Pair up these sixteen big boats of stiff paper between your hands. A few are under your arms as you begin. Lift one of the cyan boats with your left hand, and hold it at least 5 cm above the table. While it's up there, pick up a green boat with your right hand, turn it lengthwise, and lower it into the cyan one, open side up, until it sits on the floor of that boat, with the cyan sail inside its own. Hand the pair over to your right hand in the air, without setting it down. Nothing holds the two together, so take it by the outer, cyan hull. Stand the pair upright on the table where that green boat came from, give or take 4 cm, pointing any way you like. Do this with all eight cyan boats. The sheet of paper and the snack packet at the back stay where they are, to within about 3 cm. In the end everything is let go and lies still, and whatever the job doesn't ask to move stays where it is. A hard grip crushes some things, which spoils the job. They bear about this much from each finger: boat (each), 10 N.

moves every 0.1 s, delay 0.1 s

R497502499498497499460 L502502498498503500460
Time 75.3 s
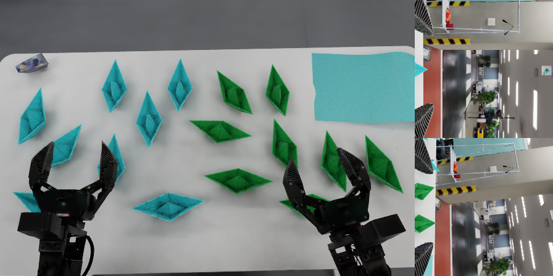C566 R546665321476498597596511524095e562652173 L434661327500494600600499500094e426654177

R495503499496494498460 L504503497496505500460
R489505498492486495460e550492510 L506506492490511501460e457484493
R484508496489480493460e565489518 L510508488486517502464e444478493
R479509496488474489470 L514509485484522505480
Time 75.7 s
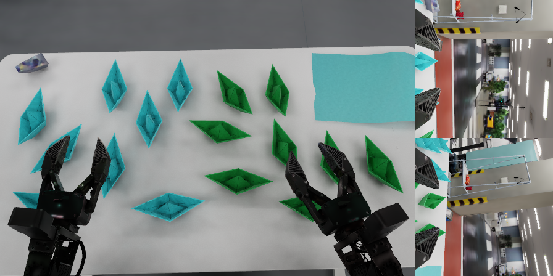C566 R542668320462509592592511537055e573650175 L436664325513505599599498487054e416650176

R477510496487471487480 L515511483481524506489
R479508498489471485490 L513510483481524508500
R479507498491471484500 L513508484483525510500
R478510498492471483500 L513510484484525512500
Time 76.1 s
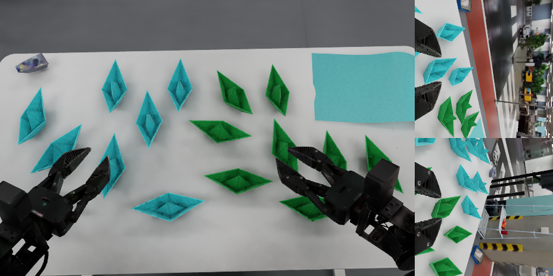C566 R532674317433535565571507570031e596645192 L443671317544534583589498454039e394639180

R478511499493472482500 L512509486485524513500
R478511499495472481500 L513509486486525514500
R477510499496471481500 L513510486487525516500
R479509500498474483500 L513512485488525517500
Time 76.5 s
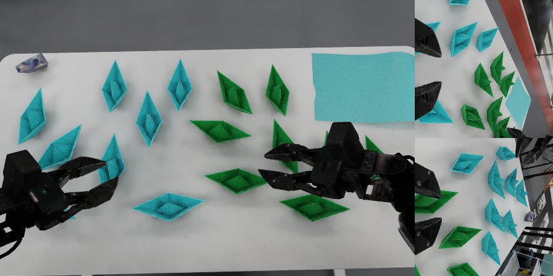C566 R522681314426562524533503594031e606637221 L450677308561563548563499422039e377626202

R481507501500477485500 L514512485489525518500
R487512500501485490500 L513513485491525519500
R491516501501491494500 L515512485493526520500
R497520499499496497500 L515510487495522517500
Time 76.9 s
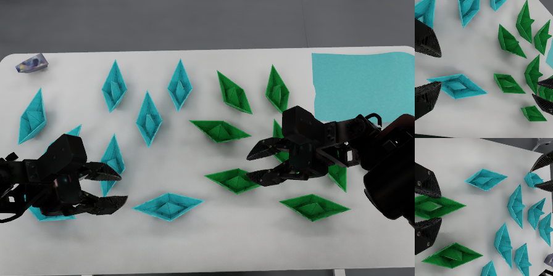C566 R517687314433574507510500599031e604634237 L454683300552584516530500405039e373618225

R498519500 L516507489497519514500
R500512500 L510513492498513509500
R500505498 L508518495499508505500
L502520497499503503500
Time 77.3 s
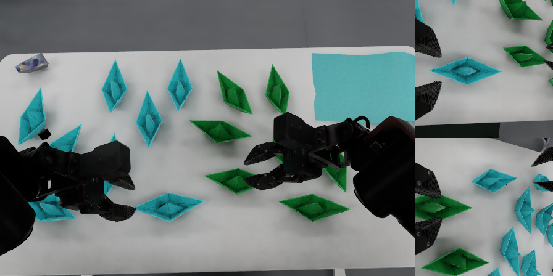C566 R516691314433574506509500600031e602635238 L458687297542591505512500401039e377620236

L501518499
L500511500
L500505498
hold
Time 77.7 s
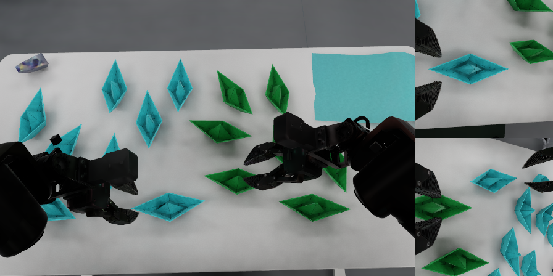C566 R516691314433574506509500600031e602635238 L458693297540592504511500401039e378622237

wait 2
L502506501
L504511501
L506523499
L508531500500500499500
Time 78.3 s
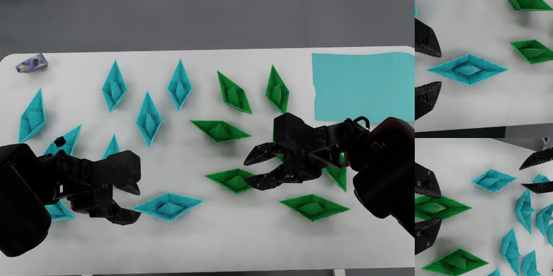C566 R516691314433574506509500600031e602635238 L460696298540592505510501401039e379623237

L505531498499499499495
L502526497499499500495
L500516498500500501495
L501508498500501500495
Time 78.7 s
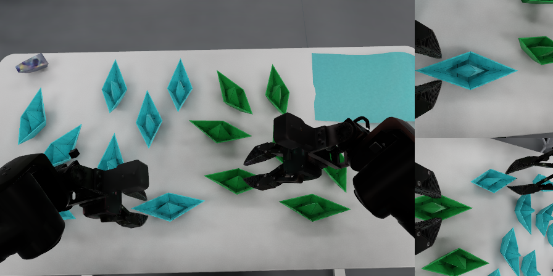C566 R516691314433574506509500600031e602635238 L461706297540591505511501401035e381628236

L501503500500500500495
L500502500500500500495
L500501499500500500495
L500501499499500500495
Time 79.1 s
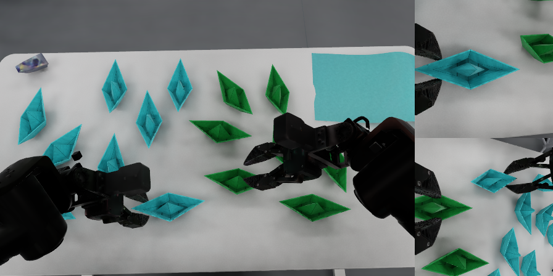C566 R516691314433574506509500600031e602635238 L462708297541591505511501401029e382628236

L499500500499500500495
L499500501500500500495
L500499500500500500495
L500500500500500500495
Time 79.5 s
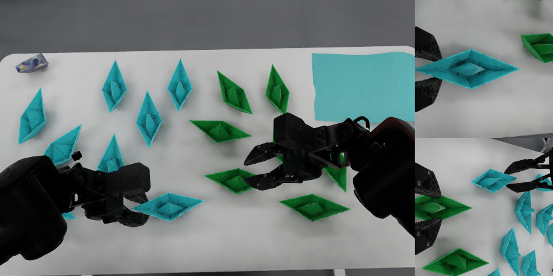C566 R516691314433574506509500600031e602635238 L461708297541591505511500401024e382628236

L500494500500500500495
L500488500500500500495
L500474502501500500508
L500462502
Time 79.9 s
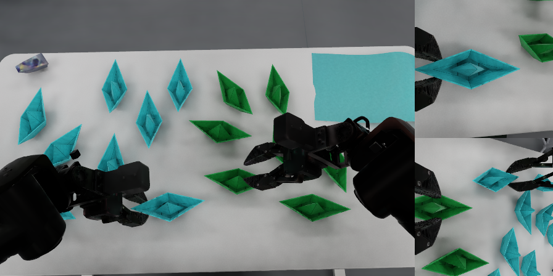C566 R516691314433574506509500600031e602635238 L461705297540591504511500401023e381627237

L501456503
L501456503
L500468503
L500480503
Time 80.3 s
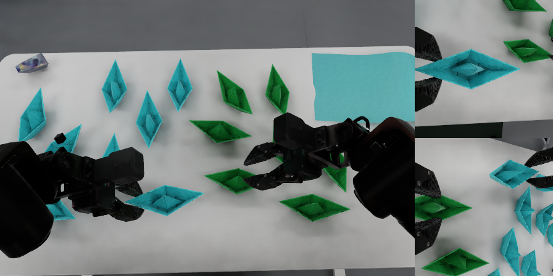C566 R516691314433574506509500600031e602635238 L461689297540591504511500401023e379623238

L500491501
L500496501
hold
hold
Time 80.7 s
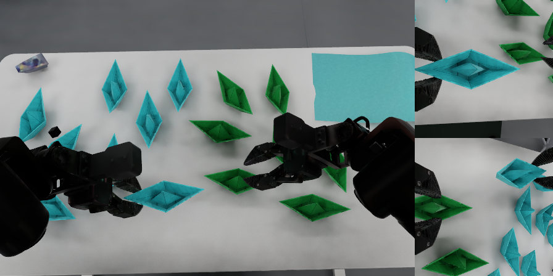C566 R516691314433574506509500600031e602635238 L461686297540591505511501401023e379622239

hold
R498506500 L500499500500500500506
R496511500
R493524499
R490533499500501500500
R493533497
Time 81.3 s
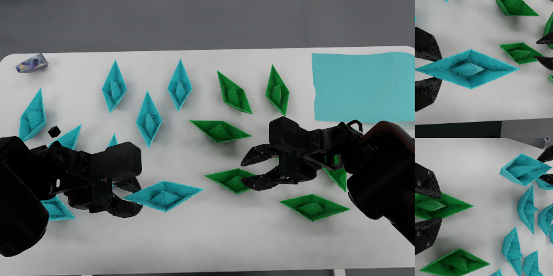C566 R514697315433574507510499600031e600637238 L461685297540591505511501401023e379622239

R496527496
R499517498499500500495
R499510498499500500495
R500505499500500500491
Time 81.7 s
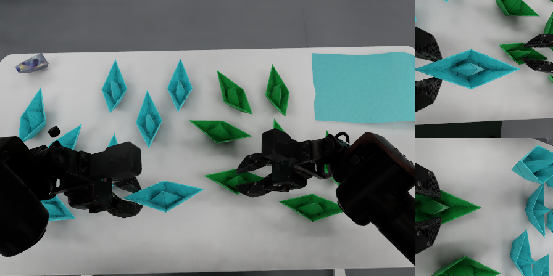C566 R513706314433574507510499599029e598640237 L461685297540591505511501401023e379622239

R500502499500500500491
R500502499499500500491
R500501500500500500491
R500501500500500500493
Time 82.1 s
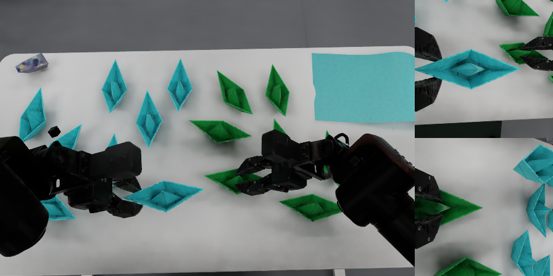C566 R513706314433574507510499599019e597640237 L461685297540591505511501401023e379622239

hold
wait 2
R500494500500500500507
R500487499
R500468500 L502500506500502500500
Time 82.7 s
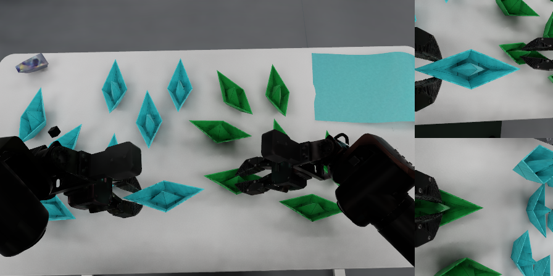C566 R513705313433574507510500599017e598639237 L461685297540591505511501401023e379622240

R500454502 L503500511500505500500
R495438505 L507501526500510500500
R490431504501501500500 L510501538500515501500
R474431505502503500500 L511501544500516501500
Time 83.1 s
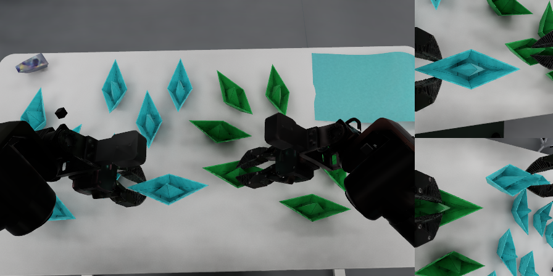C566 R511684313434574506512502599017e598636242 L465685306541591499496500400023e383621247

R460435505503504500500 L511501544500516501500
R449449503502504501500 L507501533500511501500
R448463503502505501500 L503501521501506500500
R462480501501503501500 L501501509
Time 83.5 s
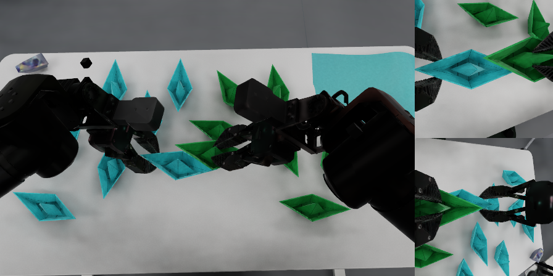C566 R494665315435575513520501598017e590635253 L469685319540591492479501402023e391621257

R475490500 L500502503
R491498501
R497499500
hold
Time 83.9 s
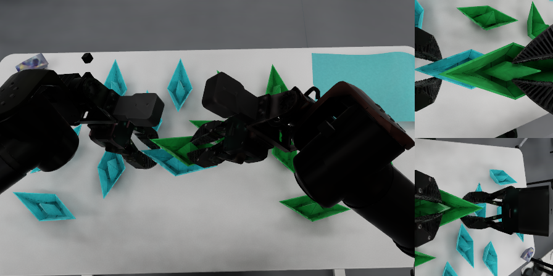C566 R488662315434574513520500598017e583636257 L468685320540591492478501402023e392621258

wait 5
R499503501501502500500
R498506502501503500500
R492510500
R488512501
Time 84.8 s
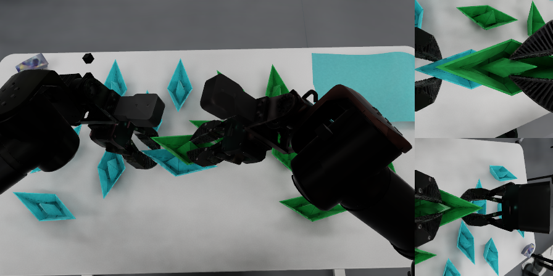C566 R487663316435574516523498597017e582637257 L469685320540591492478501402023e392621258

R487518500
R488521500
R492519500
R495515499
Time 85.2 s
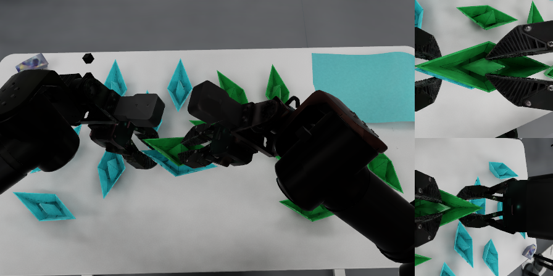C566 R482670317435574516523498597017e579639256 L469685320540591492478501402023e392621258

R498509499
R499505498
hold
hold
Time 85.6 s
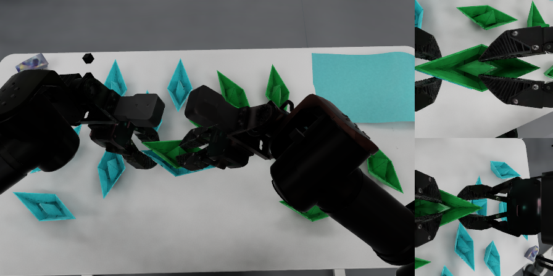C566 R482672317435574516523499597017e578640255 L469685320540591492478501402023e392621258

hold
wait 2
R499503500
R498506501
R498512500
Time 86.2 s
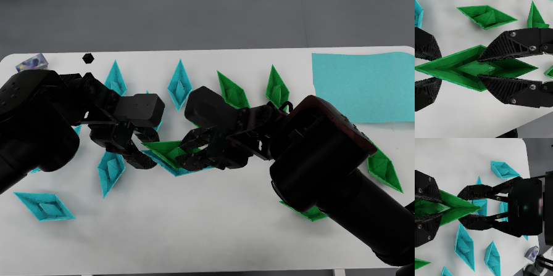C566 R481674317435574516523499597017e578641254 L469685320540591492478501402023e392621258

R497516500501500501500
R498516499
R500515498
R501509500
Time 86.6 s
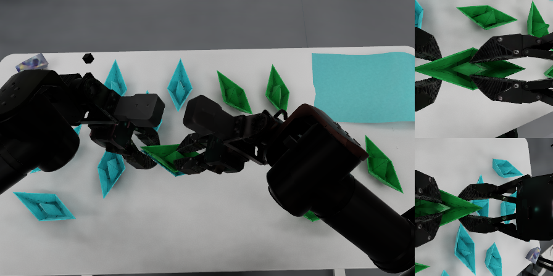C566 R480678318434573517523498597017e578643252 L469685320540591492478501402023e392621258

R502505499
R501502500
R501502500
R501501500500500500540
